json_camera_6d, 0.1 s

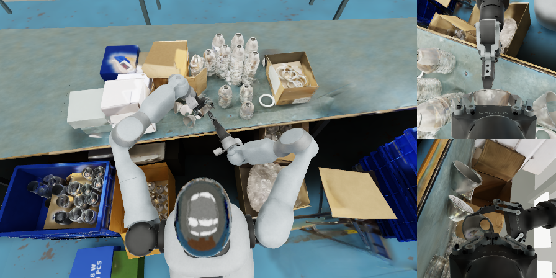R -3 -154 1245, -50 -82 27, -20 -19 -96, 2. L 0 -152 1282, 47 30 83, -77 60 22, 74. Camera 1166, -2 -44 -90
{"right": {"position": [-0.003, -0.154, 1.245], "rotation": [-0.840, 0.538, 0.070, -0.201, -0.188, -0.961], "gripper": 0.002}, "left": {"position": [0.000, -0.152, 1.282], "rotation": [0.428, 0.743, -0.515, -0.769, 0.598, 0.224], "gripper": 0.074}}

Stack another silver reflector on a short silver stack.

{"right": {"position": [-0.003, -0.154, 1.244], "rotation": [-0.840, 0.538, 0.072, -0.202, -0.188, -0.961], "gripper": 0.022}, "left": {"position": [-0.001, -0.152, 1.283], "rotation": [0.428, 0.743, -0.514, -0.769, 0.598, 0.225], "gripper": 0.058}}
